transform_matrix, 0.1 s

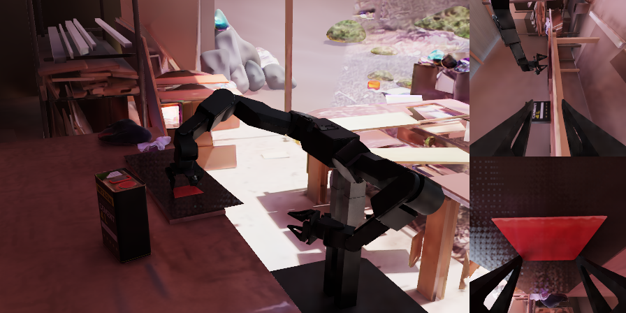R 652 -124 38, 3 -30 -95, 100 9 0, 87. L 378 247 19, 56 -83 1, 0 -1 -100, 45. Base. Camera 1080 1629 808, -32 -88 -34, -94 34 0
right matrix: -0.082 0.996 0.025 0.652 0.950 0.085 -0.299 -0.124 -0.300 0.000 -0.954 0.038; gripper: 0.087
left matrix: -0.830 0.002 0.558 0.378 -0.558 -0.008 -0.830 0.247 0.003 -1.000 0.008 0.019; gripper: 0.045
base: 0.000 0.000 0.000

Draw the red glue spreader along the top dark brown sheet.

right matrix: -0.048 0.999 0.011 0.651 0.947 0.049 -0.318 -0.155 -0.318 -0.004 -0.948 0.040; gripper: 0.083
left matrix: -0.829 0.002 0.559 0.378 -0.559 -0.008 -0.829 0.247 0.003 -1.000 0.008 0.019; gripper: 0.046
